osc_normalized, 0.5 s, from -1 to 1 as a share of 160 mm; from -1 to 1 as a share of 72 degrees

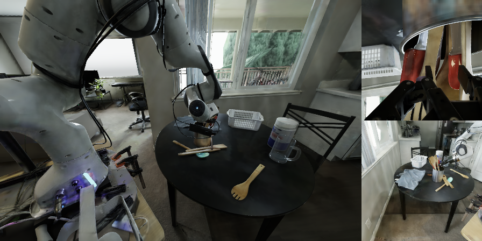R 679 -67 202, 73 37 -57, -39 91 9, 40. Camera 72 -497 579, 59 67 -46, 74 -67 -3

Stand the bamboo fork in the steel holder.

[0.000, 0.000, -0.002, 0.000, 0.000, 0.000, 0.10]
